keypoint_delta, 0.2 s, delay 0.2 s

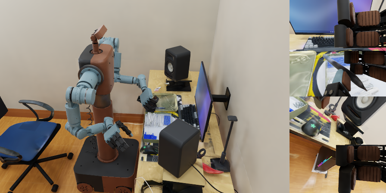R -106 1132 1154, 76 65 -7, 10 0 99, 145, tips -79 -43 124, -126 -204 92, -101 -217 86, -14 -82 62, 5 -92 53. L 71 1164 1544, 73 65 21, 35 -10 -93, 6, tips -68 85 96, -69 108 105, -40 98 89, -12 82 59, 8 92 53. Camera 1272, 0 56 83, 100 0 0

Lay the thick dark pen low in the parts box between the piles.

R500500500500500500500500500 L484504415494508480501508473t500500500i500500500m500499499r500500501l500500500
